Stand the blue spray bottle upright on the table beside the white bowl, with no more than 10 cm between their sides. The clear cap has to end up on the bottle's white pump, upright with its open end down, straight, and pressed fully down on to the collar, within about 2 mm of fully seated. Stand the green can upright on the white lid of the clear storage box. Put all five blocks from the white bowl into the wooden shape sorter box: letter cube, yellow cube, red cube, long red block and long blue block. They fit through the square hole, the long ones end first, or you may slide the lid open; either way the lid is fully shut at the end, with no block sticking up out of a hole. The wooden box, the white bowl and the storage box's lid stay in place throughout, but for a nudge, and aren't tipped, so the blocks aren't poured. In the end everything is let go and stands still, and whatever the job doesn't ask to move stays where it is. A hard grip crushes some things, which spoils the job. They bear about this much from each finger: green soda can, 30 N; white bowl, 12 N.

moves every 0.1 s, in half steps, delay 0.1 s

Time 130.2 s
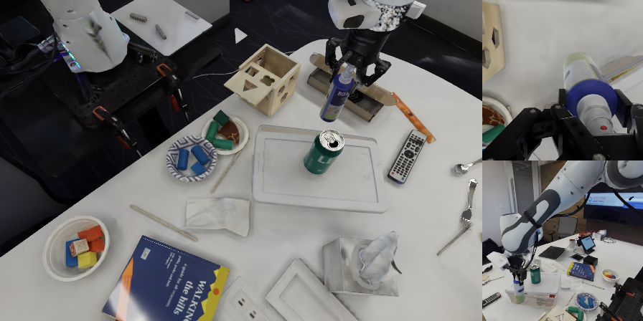C563 R562617363502600500577499436050e461493390

R365350445498482504490
R332412424496476504490
R312458411496472504490
R304492404496470504490
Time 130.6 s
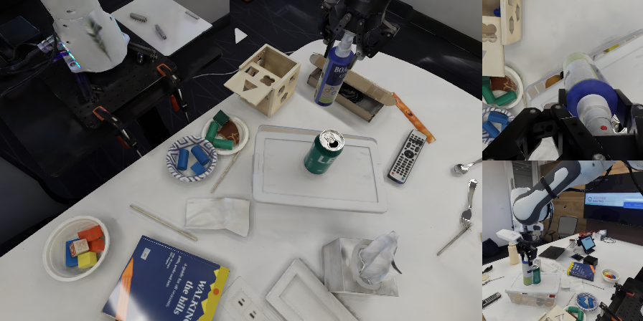C563 R548596355501600501581500442050e445480390

R310508405496468500490
R318514405496468498490
R322514405494468496490
R322512407494470496490
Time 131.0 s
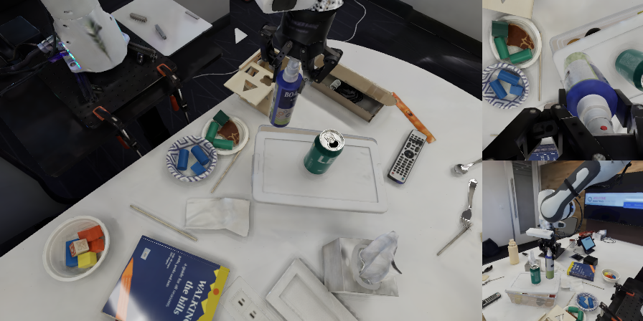C563 R521598339498600503589503454050e431473388

R320510409492470496490
R318512411492468496490
R320512413492468496490
R320516413494468496490
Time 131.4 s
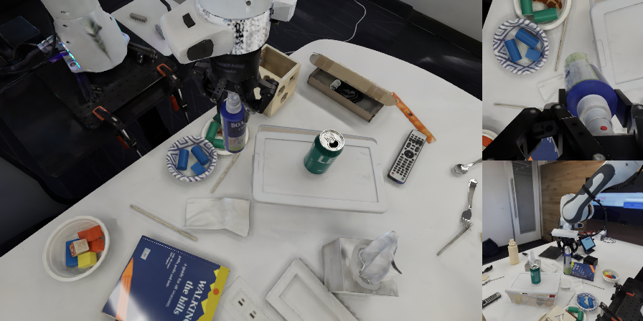C563 R494602325499600503595502467050e420470387

R322518413494468496490
R324520411494468496490
R328522409492468496490
R330524408492468498490
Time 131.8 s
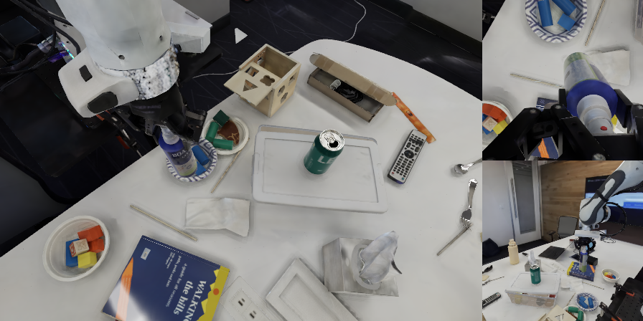C563 R471606313499600503598501480050e412469385

R330526406492468498490
R331532404492468500490
R333538402494470500490
R335544400494470502490
